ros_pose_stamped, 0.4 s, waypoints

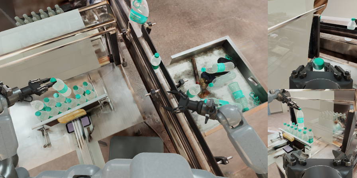R 392 -135 389, 35 85 -40, 93 -38 0, 89. L 489 489 385, 66 -58 -48, -66 -75 0, 30. Camera 116 27 1228, 37 1 -93, 2 -100 0
right_pose: {position: {x: 0.3916, y: -0.1352, z: 0.3891}, orientation: {x: -0.694, y: -0.468, z: -0.455, w: 0.304}}
right_gripper: {position: 0.0889}
left_pose: {position: {x: 0.4888, y: 0.4892, z: 0.3854}, orientation: {x: 0.805, y: -0.305, z: 0.476, w: 0.182}}
left_gripper: {position: 0.0298}

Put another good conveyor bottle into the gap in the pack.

right_pose: {position: {x: 0.3912, y: -0.1350, z: 0.3888}, orientation: {x: -0.694, y: -0.467, z: -0.455, w: 0.304}}
right_gripper: {position: 0.0894}
left_pose: {position: {x: 0.4890, y: 0.4891, z: 0.3649}, orientation: {x: 0.803, y: -0.305, z: 0.478, w: 0.182}}
left_gripper: {position: 0.0000}
